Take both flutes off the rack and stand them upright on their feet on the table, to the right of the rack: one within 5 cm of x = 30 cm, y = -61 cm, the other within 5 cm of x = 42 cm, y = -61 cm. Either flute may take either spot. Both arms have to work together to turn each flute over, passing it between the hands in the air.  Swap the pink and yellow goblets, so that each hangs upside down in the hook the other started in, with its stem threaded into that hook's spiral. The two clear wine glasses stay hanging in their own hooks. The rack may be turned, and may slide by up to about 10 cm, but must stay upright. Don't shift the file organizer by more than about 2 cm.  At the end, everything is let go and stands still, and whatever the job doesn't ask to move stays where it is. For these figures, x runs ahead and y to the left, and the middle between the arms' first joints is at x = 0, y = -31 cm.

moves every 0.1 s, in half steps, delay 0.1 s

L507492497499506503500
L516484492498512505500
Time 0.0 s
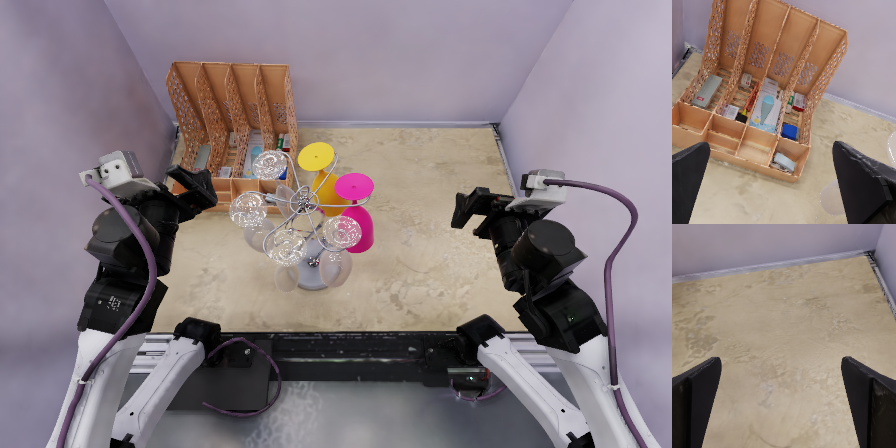C561 R574632342504512599599512494089 L432626347487507599594470515089

L532470484495524509500
L549450477495536513500
L563434470496546515500
L573436467497552517500
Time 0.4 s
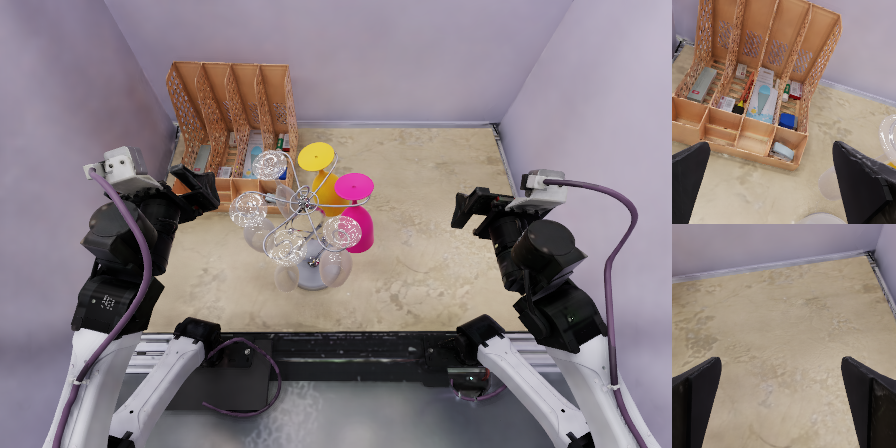C561 R574632342504512599599512494089 L435625345495511599596474508089

L578452469494554520500
L582464472491554522500
L585470475491554522500
L584472476492554521500
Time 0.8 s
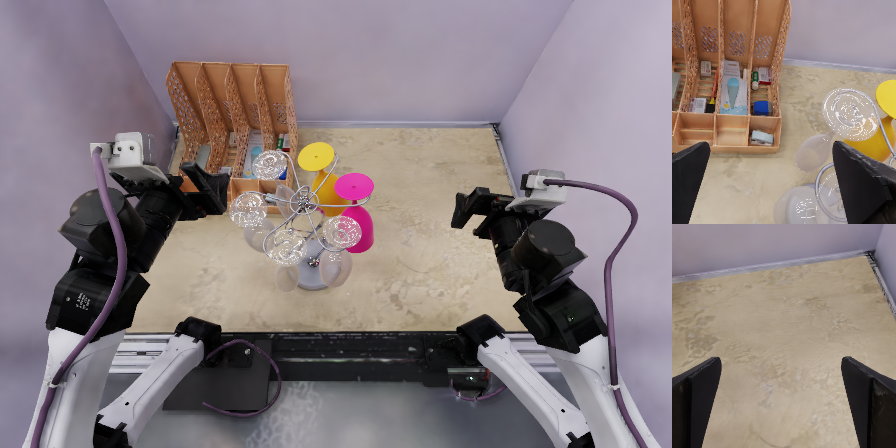C561 R574632342504512599599512494089 L445619342517516597597481486089

L584476476495552522500
L581478475495550522500
L585478473497552521500
L583478474499550521500
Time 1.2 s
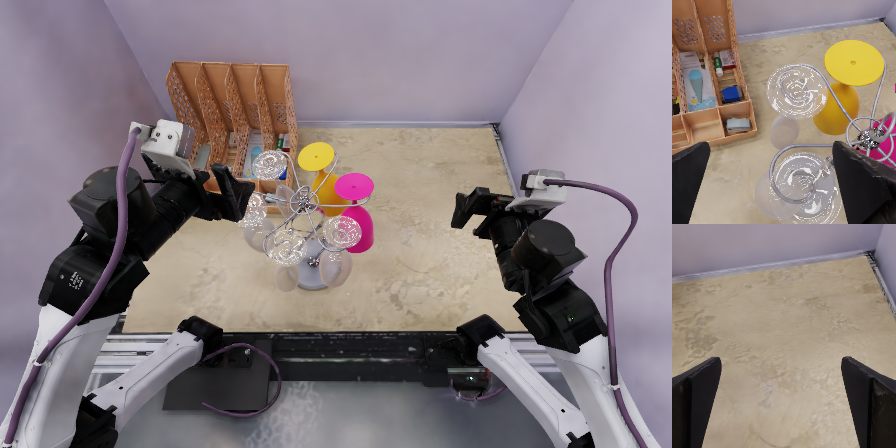C561 R574632342504512599599512494089 L458618340538525589592490463089

L579480471498548519500
L574480469500546518500
L555476471502536513500
L543478473504530509467
